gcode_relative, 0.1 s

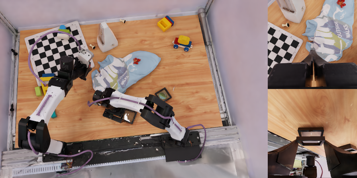R 163 -31 40, -6 -12 -99, 88 -48 0, 69. L 392 120 159, 59 -57 -58, -70 -72 0, 0. Camera -99 -48 1274, 30 -3 -95, -11 -99 0

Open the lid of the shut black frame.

T1 G91 G1 X3.0 Y4.3 Z0.4 A2.6 B-1.7 C0.4 S58.1
